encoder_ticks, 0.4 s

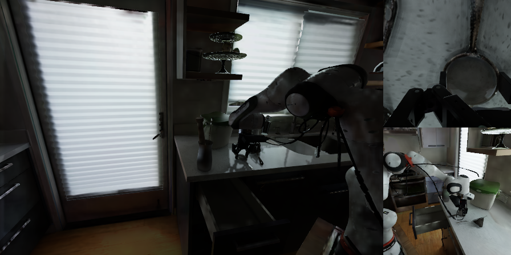R joints 34 26 -56 -115 28 128 -13, 569 -182 13, 1 0 -100, 40 92 0, 66. Camera 57 620 475, 76 -58 -29, -60 -80 3
2439,2344,1410,737,2370,3510,1898,66

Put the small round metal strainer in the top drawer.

2477,2298,1365,755,2311,3456,1934,26
